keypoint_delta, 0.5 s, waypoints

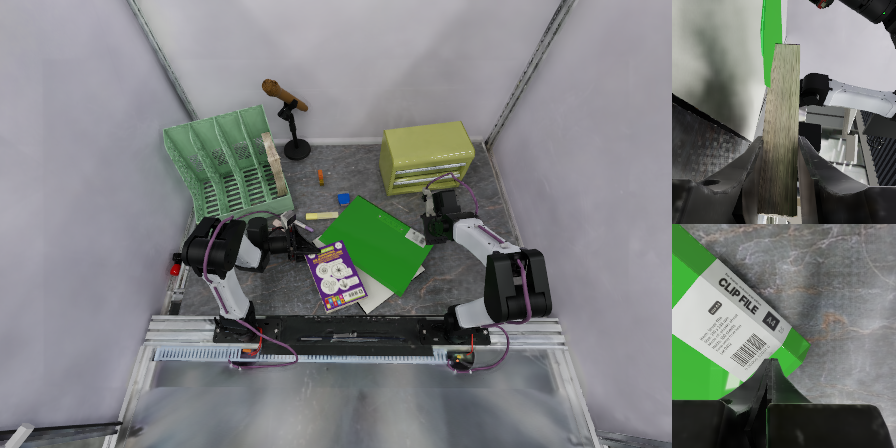R 276 914 451, -6 90 43, 99 1 12, 0. L -90 876 397, 98 14 16, 14 -99 3, 22. Camera 948, -3 87 49, 100 3 0

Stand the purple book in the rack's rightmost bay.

R500499502500501499500501499 L500422497482539546484495550
